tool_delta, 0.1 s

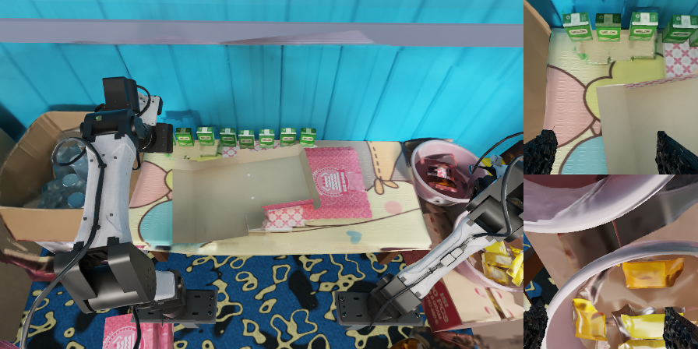R 646 761 402, -5 100 -3, 97 4 -23, 74. L -253 590 487, 0 82 57, 100 0 -1, 64. Camera 854, 1 83 55, 100 -1 0

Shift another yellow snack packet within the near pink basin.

R463524487496504490499 L500500500500500500499
